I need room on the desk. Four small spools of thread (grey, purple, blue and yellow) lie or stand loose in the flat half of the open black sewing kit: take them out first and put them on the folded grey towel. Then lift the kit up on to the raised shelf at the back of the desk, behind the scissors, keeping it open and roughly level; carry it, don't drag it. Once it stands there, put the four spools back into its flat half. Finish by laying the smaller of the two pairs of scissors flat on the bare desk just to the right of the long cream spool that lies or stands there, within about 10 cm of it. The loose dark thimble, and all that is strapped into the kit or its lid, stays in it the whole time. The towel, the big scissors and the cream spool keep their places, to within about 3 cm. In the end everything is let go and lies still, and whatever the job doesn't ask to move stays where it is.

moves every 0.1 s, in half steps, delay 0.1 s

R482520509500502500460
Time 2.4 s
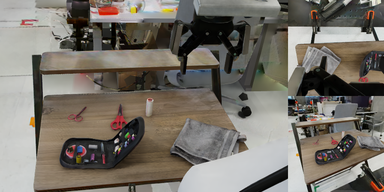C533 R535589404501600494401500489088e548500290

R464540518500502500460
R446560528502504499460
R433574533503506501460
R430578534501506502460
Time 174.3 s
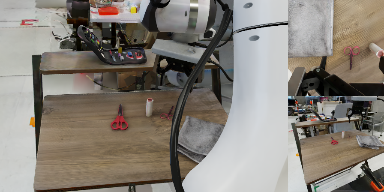C533 R532644477499600499407499536087e537521373

R506488489
R503490492
R502494495
hold
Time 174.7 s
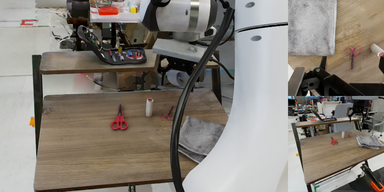C533 R532643476500600500406500534087e537520371

hold
R499504503
R500504504
R500502504
R500502504
R500502504
R500502504
R500502504
R500502504
R500502504
R500502504
R500502504
R500502504
R500502504
R500502504
R500502504
hold
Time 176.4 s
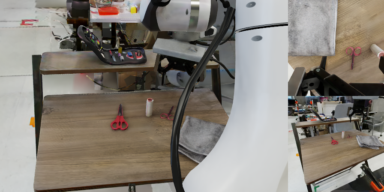C533 R533643476500600500406500534087e537520371

hold
hold
hold
hold
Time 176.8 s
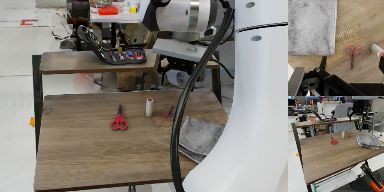C533 R532643476500600500406501534087e537520371

hold
hold
hold
hold
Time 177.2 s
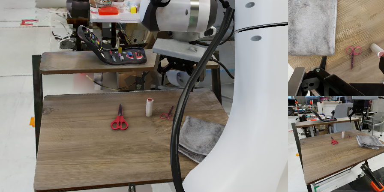C533 R532643476500600500406501534087e537520371

done
